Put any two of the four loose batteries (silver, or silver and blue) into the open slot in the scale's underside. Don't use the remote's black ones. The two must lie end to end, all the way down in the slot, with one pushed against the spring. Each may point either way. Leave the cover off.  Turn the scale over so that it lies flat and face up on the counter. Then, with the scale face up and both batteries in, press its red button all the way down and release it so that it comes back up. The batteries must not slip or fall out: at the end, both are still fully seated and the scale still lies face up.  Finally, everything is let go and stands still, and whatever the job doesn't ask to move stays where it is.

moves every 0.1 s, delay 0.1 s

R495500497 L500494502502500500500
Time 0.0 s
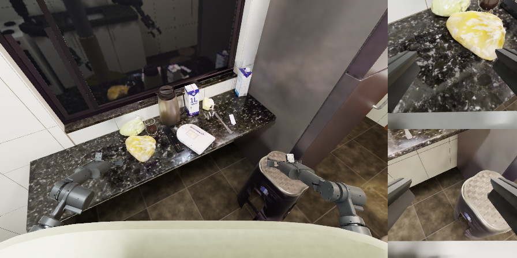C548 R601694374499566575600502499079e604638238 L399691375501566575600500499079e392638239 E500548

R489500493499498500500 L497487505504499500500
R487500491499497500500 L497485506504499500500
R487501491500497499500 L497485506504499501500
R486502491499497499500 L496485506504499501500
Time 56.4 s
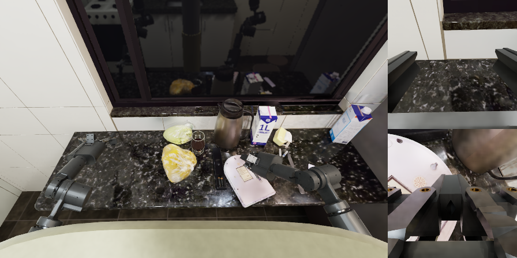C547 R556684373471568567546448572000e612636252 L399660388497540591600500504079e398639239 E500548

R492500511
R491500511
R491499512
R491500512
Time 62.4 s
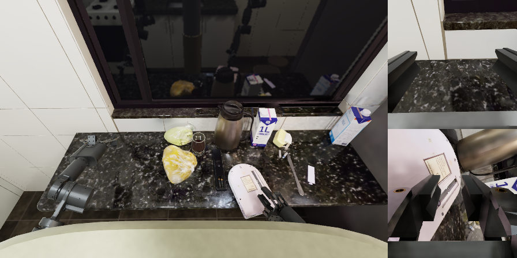C549 R568683323471535589523412542026e624623189 L399664383497540592600500503079e399641233 E500548

R504500486505499497506
R504499487505499498500
R504499487506498498500
R504499488505498497500
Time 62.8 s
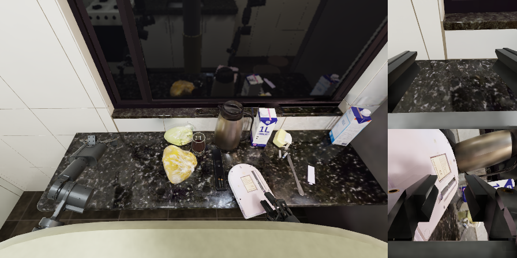C549 R570683317470529591519408535031e624620185 L399664383497540592600500504079e399641233 E500548

R503500488505499497509
R503501487506499497509
R504502487506498497507e504499499
R504502487506498498500e506499501
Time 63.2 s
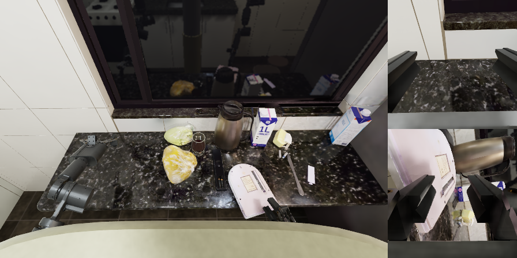C549 R571684312470523592514405528038e623619183 L399664383497540592600500504079e399641233 E500548

R504502486506498498500
R502500492504499498500
R502504494505499498500
R502507493507499497500
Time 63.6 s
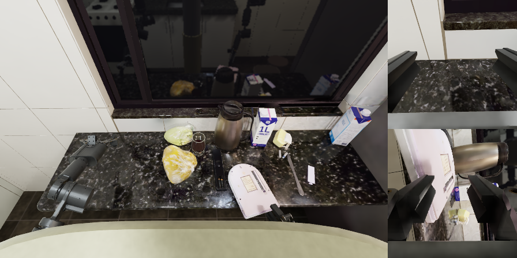C549 R573685307468517593510403521038e623619183 L399664383497540592600500504079e399641233 E500548

R502509493507500497500
R502507494507500497500
R502505496505500498500
R501505497505499498500
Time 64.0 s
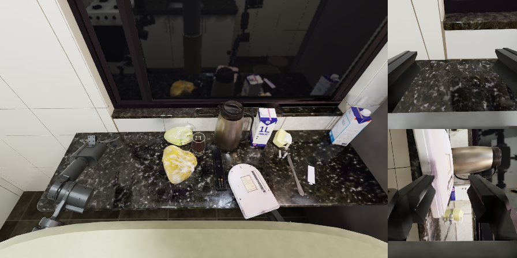C549 R573689304468510594506401512038e618622186 L399664383497540592600500504079e399641233 E500548

R501506498505499498500
R501506499505500498500
R500505499505500498500
R500504499504500498500
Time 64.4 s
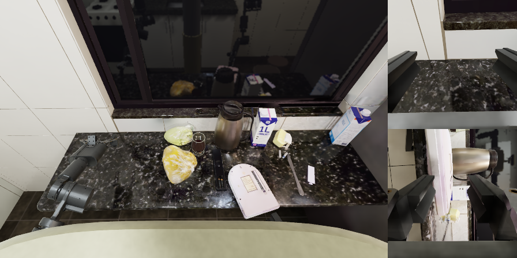C549 R574692303468504595503400506038e615626189 L399664383497540592600500504079e399641233 E500548

R501504499503500499500
R501504499503500499500
R501503500503500499500
R500503500503500499500
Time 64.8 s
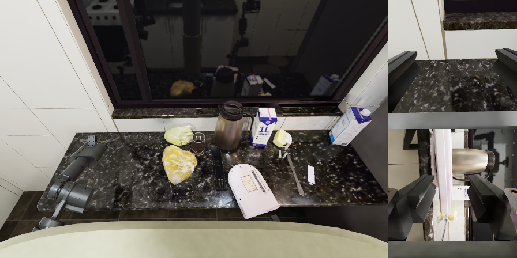C549 R574694302468501595502400501038e612629193 L399664383497540592600500504079e399641233 E500548

hold
R499501502
R499501502
R499502503
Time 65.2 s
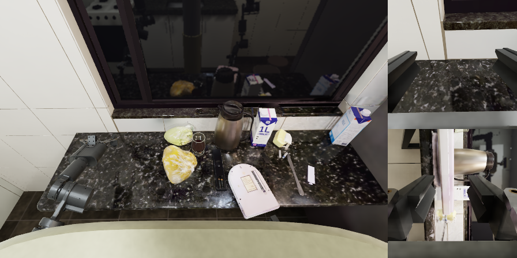C549 R574695302468499595501400499038e611630195 L399664383497540592600500504079e399641233 E500548

R500502503
R499501504501499499500
R499501503
R499502503
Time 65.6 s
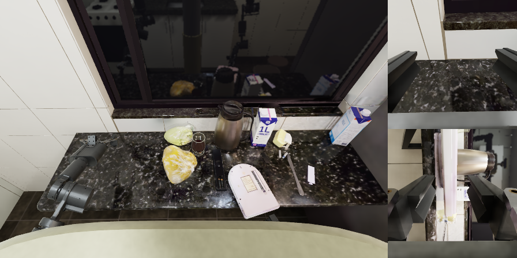C549 R574696303467499594501400499038e610631197 L399664383497540592600500504079e399641233 E500548

R499502503
R499501504
R500500502
hold
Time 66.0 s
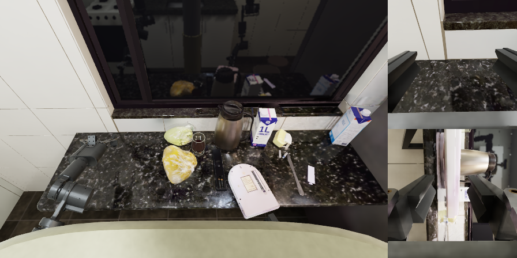C549 R573697304467499594500400499038e610632199 L399664383497540592600500504079e399641233 E500548

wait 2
R496499506
R493499511
R495499509
R495498509
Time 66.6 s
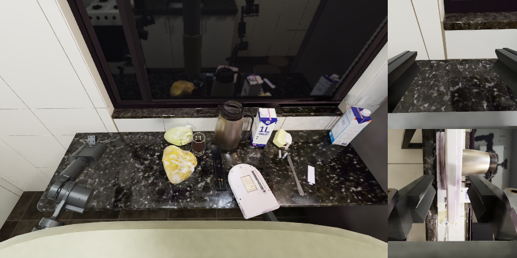C549 R572697307467499594500400499038e609633200 L399664383497540592600500504079e399641233 E500548

R493499511
R495499508
R495498508
R493499511
